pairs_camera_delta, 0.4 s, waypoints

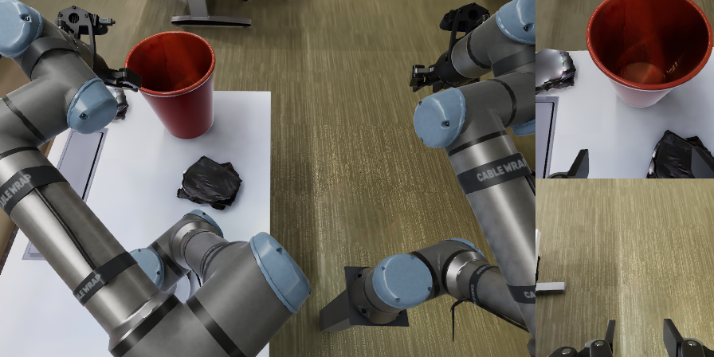R 367 -213 755, 0 3 100, 100 6 0, 44. L -345 -209 747, 1 -2 100, 100 3 -1, 87. Camera 1763, 1 -48 -88

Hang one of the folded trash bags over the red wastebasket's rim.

R: position x=+21 y=+21 z=-2 rotation rx=+1.0 ry=+1.1 rz=-1.8 grip=+1 | L: grip=+1
